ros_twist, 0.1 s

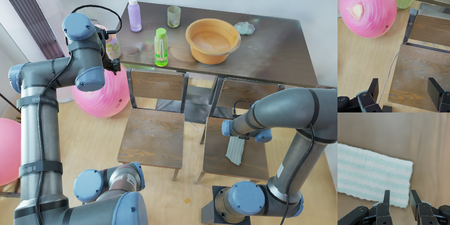R 411 -421 66, 0 0 -100, 100 -2 0, 30. L 399 279 549, 34 6 -94, 18 -98 0, 67. Camera -155 4 1180, 52 1 -85, 7 -100 3

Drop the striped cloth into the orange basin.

right_twist: {linear: {x: 0.040, y: -0.016, z: -0.064}, angular: {x: 0.00, y: 0.00, z: -0.18}}
right_gripper: {position: 0.030}
left_twist: {linear: {x: 0.000, y: 0.000, z: 0.000}, angular: {x: 0.00, y: 0.00, z: 0.00}}
left_gripper: {position: 0.068}
